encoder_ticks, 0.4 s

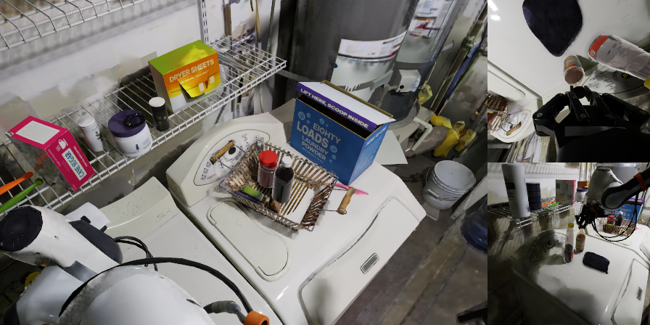R joints -7 4 12 -122 -18 143 53, 620 29 186, 27 -14 -95, 56 83 4, 30. Camera 138 -9 908, 48 -45 -75, -68 -73 0
1968,2099,2185,654,1838,3671,2653,30

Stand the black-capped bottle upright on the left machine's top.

1972,2098,2183,670,1810,3659,2681,0
